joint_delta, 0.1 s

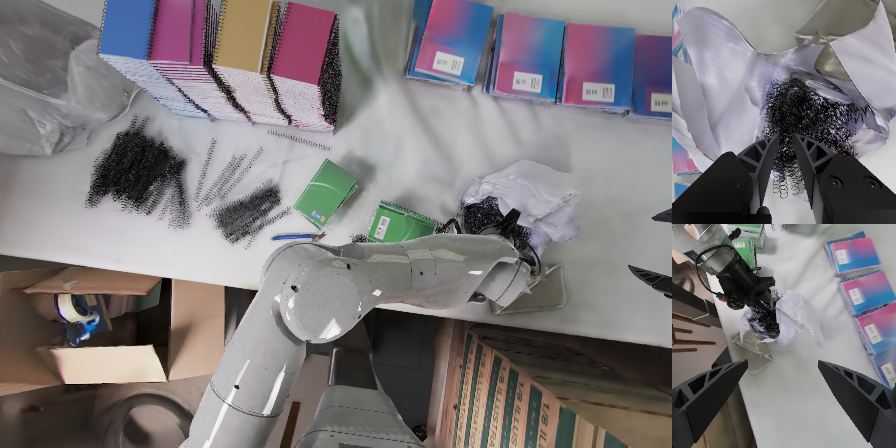R joints 70 -41 -100 -81 67 -2 68, 398 -429 282, 11 33 -94, 94 -34 0, 90. L joints -1 -107 31 -70 -62 39 -9, 402 -256 75, 31 -36 -88, -86 28 -42, 27. Camera 333 83 931, 4 1 -100, 14 -99 -1

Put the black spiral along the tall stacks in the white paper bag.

R500500500500500500500501 L465527472440484530508501
